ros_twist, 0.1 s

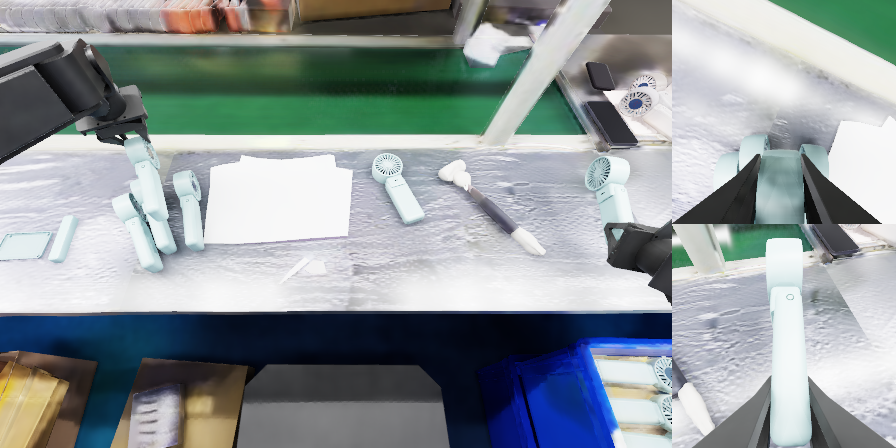R 471 -470 92, 80 -18 -57, -22 -98 1, 23. L 641 407 131, 19 9 -98, 42 -91 0, 31. Base. Camera 217 26 549, 50 0 -87, 0 -100 0

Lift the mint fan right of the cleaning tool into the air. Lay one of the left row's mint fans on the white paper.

right_twist: {linear: {x: 0.004, y: -0.012, z: 0.017}, angular: {x: -0.08, y: -0.08, z: -0.05}}
right_gripper: {position: 0.000}
left_twist: {linear: {x: -0.002, y: -0.007, z: 0.000}, angular: {x: -0.01, y: 0.01, z: -0.03}}
left_gripper: {position: 0.000}
cmd_vel: {linear: {x: 0.000, y: 0.000}, angular: {z: 0.00}}
